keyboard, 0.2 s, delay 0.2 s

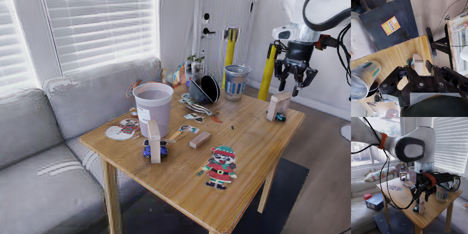R 387 339 733, 0 100 -1, 53 -1 -85, 48. Camera 434, 1 52 85, 100 -1 0

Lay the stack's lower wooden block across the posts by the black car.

> d6 r34 s3 z40
